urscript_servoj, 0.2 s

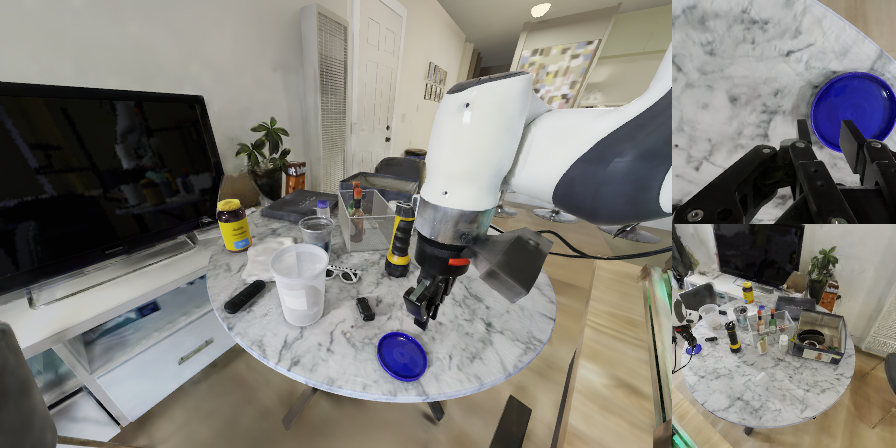R joints 12 18 20 -149 -30 166 60, 326 260 80, -2 -1 -100, 0 100 -1, 28. Camera 227 547 391, 69 -57 -45, -64 -77 0
servoj([0.2057, 0.3215, 0.3541, -2.6015, -0.5295, 2.9033, 1.0399])
rq_move(173)

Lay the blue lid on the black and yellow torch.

servoj([0.2264, 0.3203, 0.3328, -2.5964, -0.5505, 2.9121, 1.0728])
rq_move(174)
